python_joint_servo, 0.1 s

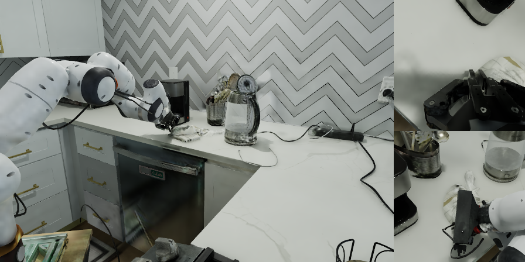R joints 49 47 10 -79 -3 165 139, 743 -477 26, 57 -27 -77, 1 -94 34, 9. Camera -572 -381 435, 94 -17 -30, -17 -98 0
arm.servo_j([0.856, 0.825, 0.174, -1.379, -0.058, 2.884, 2.419])
arm.gripper.move(0.009)

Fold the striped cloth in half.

arm.servo_j([0.849, 0.827, 0.180, -1.387, -0.056, 2.900, 2.413])
arm.gripper.move(0.000)
